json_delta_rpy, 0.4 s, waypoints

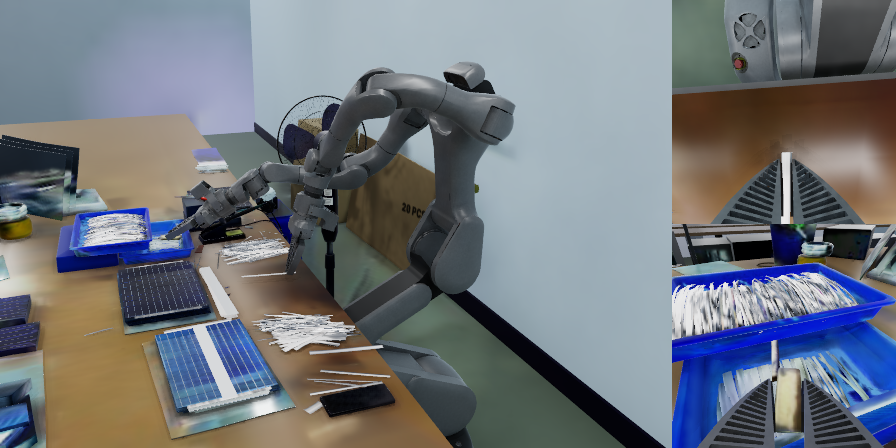R 519 -468 53, 79 -31 -53, -37 -93 0, 29. L 216 -103 32, 30 -2 -95, 6 100 0, 8. Base. Camera 690 1599 820, -32 -88 -34, -94 34 0

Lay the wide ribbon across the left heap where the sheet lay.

{"right": {"position": {"x": 1.3, "y": -2.7, "z": -10.0}, "rotation": {"roll": -0.2, "pitch": 0.0, "yaw": -0.1}, "grip": 0.37}, "left": {"position": {"x": -1.8, "y": -4.8, "z": -13.2}, "rotation": {"roll": 0.0, "pitch": 0.2, "yaw": -1.5}, "grip": 0.20}, "base": {"forward": -0.1, "left": 0.0, "turn_left": 0.0}}
